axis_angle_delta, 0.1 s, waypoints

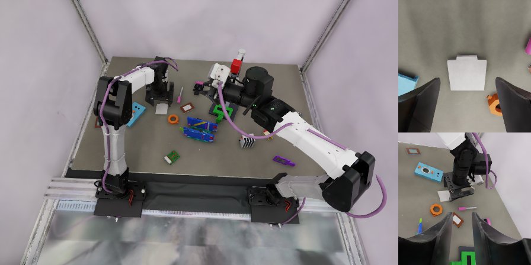R 279 -8 333, 44 89 -15, 84 -35 41, 27. L 431 199 35, 28 1 -96, 1 -100 -1, 78. Camera -192 -1 869, 49 1 -87, 4 -100 2

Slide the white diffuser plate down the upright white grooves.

right position: -0.1 0.0 0.0; rotation: 0.46 -0.68 -0.57 0.2; gripper: 2.7
left position: -0.4 0.1 -2.0; rotation: 0.12 0.96 -0.24 2.3; gripper: 7.8
